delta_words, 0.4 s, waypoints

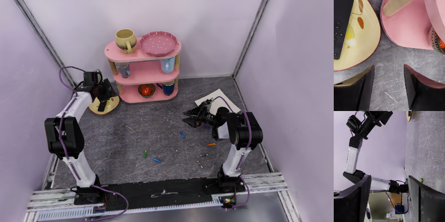R 91 783 514, -90 1 44, 0 100 -2, 61. L -326 777 651, 11 71 70, 91 -35 21, 46. Camera 925, -1 82 57, 100 1 0

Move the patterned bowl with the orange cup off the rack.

R right 0 tipaway 1 open 1 L right 112 down 6 away 4 tipnear 13 ccw 34 tipright 23 close 10
